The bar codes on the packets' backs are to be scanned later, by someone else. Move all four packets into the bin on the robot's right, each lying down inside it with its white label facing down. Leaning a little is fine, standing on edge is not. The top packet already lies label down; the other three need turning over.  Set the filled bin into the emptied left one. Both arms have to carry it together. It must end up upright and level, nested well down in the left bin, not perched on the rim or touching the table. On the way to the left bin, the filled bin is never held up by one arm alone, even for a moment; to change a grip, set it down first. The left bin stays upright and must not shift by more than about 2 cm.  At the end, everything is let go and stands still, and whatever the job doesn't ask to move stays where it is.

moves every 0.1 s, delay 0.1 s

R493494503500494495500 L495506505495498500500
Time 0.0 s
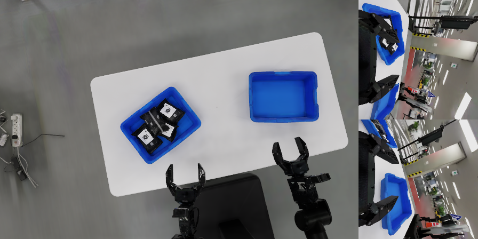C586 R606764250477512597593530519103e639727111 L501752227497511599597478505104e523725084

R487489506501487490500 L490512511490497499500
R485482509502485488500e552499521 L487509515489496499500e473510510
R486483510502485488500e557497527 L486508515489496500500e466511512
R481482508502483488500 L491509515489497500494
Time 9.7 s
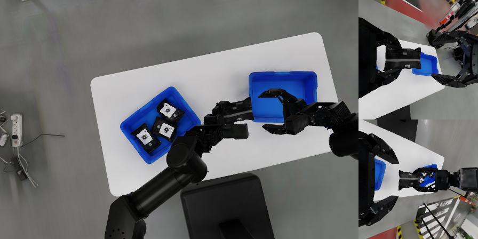C586 R565728270436576513479466592103e667699209 L545740269552576539521533408068e461686180

hold
R490511503
R481522505500500501500
R485519501
R488518501
R485518504
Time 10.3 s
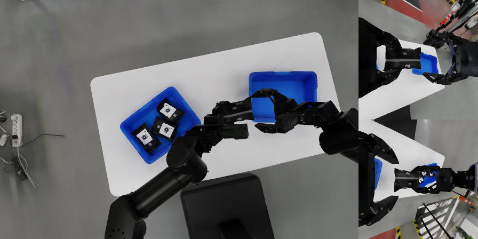C586 R559734271436575514479465591103e664702210 L545740269552576539521533408068e461686180

R482521501
R484520502
R491513501499500501460
R498506499499500501460
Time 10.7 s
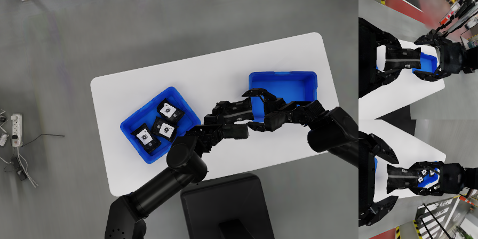C586 R553741272435575514479465591101e659705211 L545740269552576539521533408068e461686180

R501501499500500500460
R501499500500500500465
R500499501500500500477
R500499501500500500477
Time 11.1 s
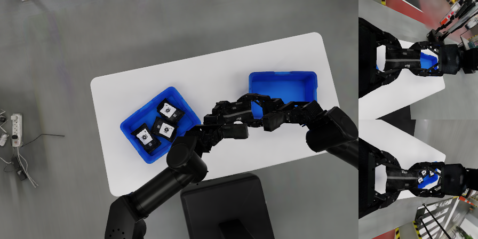C586 R553742272435575513479466592072e659705211 L545740269551576539521533408068e461686180

R501500501500500500477
L501501499500500499536
L501500499500500499536
L500501499500500500531
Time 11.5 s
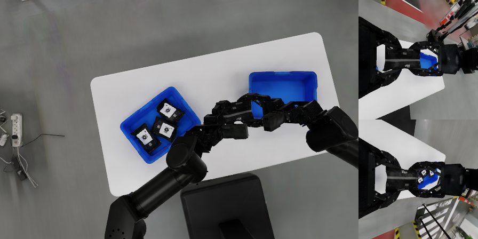C586 R553742272435575513479466592072e659705211 L545740269552576539521533408080e461686179

L498500501500500501515
L498500502
L499500502
hold
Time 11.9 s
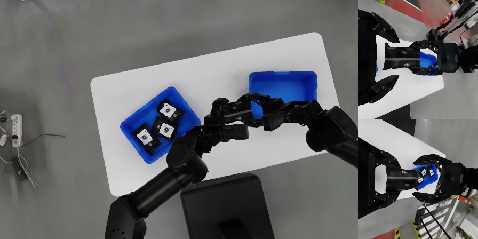C586 R553742272435575513479466592072e659705211 L545740269552576538520533408104e460686179

hold
R502500500 L491488495
R504500501 L483477489
R505500501 L480478490501496499500
R506500500 L482486493501493498500
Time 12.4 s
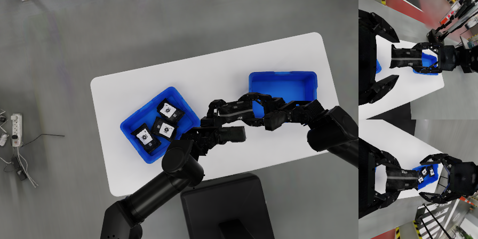C586 R554741273435575513479466591072e660705211 L541736266552576539522533408104e458684177

R507502500 L484501496499488497500
R507502500 L484512500499484497500
R509505500499500499490 L485519500498482497500
R511506501498501499490 L485519500498482496500
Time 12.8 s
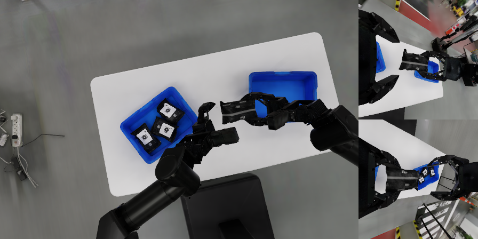C586 R557742273435575513479466592072e662705210 L532737266544574550544531416104e455687172

R513509502497502499490 L486518501498482496495
R515510502497502499490 L486519501498482496495
R517512502497501498490 L487519501498482495495e508529493
R518514502497502498490 L485520502498482495500e510531492
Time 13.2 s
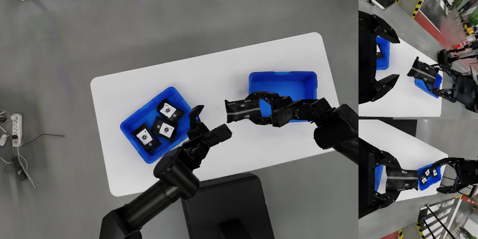C586 R562745274437577512480469593072e664705209 L526743268534573559563528428101e456694169

R518515502496502498490 L485521502498482495500
R519515502496502498490 L485521501498481496500
R519515503496502498490 L485521501498481496500
R519515502496502498490 L486520501498482495500
